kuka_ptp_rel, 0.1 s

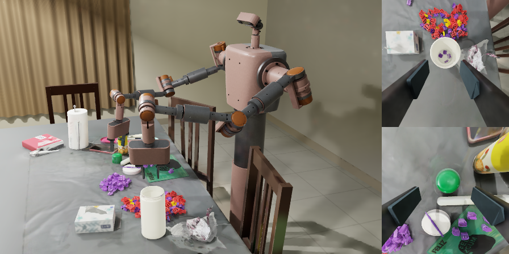R joints 160 -80 -134 -34 35 91 68, 654 -346 101, 10 -14 -99, -81 -58 0, 77. L joints -156 -73 126 -43 -60 102 93, 643 408 284, -9 -33 -94, -96 28 -1, 47. Camera 940 1679 950, -32 -88 -34, -94 34 0

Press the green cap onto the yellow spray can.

R: PTP_REL {A1 0.16, A2 -0.18, A3 0.04, A4 0.91, A5 -0.11, A6 -0.24, A7 0.20}
L: GRIP(45.1)
